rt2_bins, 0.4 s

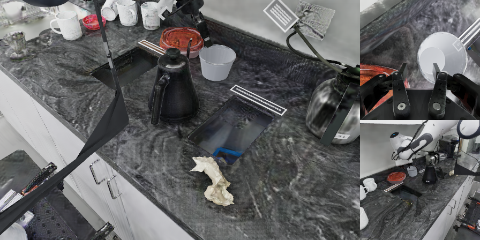R 788 50 93, 20 -39 -90, -66 -73 17, 52. Camera 117 -432 557, 52 47 -72, 67 -74 0

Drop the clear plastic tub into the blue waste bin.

0 128 128 128 128 128 128 106
